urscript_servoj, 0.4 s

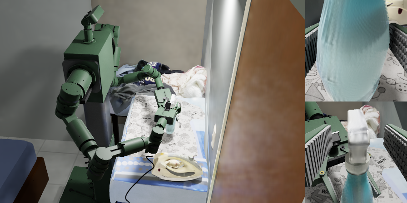R joints 159 -44 -2 92 -11 33 -101, 447 -84 264, 14 97 -19, 99 -14 -3, 54. L joints -85 -118 120 -109 -23 68 49, 448 -67 133, 34 -88 -34, -93 -36 1, 62. Camera 497 -1560 1283, -9 82 -56, 99 10 0
servoj([2.7780, -0.7665, -0.0367, 1.6097, -0.1882, 0.5722, -1.7692]) # right
rq_move(94) # right
servoj([-1.4801, -2.0589, 2.0972, -1.8986, -0.3979, 1.1801, 0.8614]) # left
rq_move(68) # left

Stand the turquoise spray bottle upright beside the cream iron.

servoj([2.7377, -0.8553, -0.0087, 1.5667, -0.2337, 0.5266, -1.7482]) # right
rq_move(141) # right
rq_move(109) # left
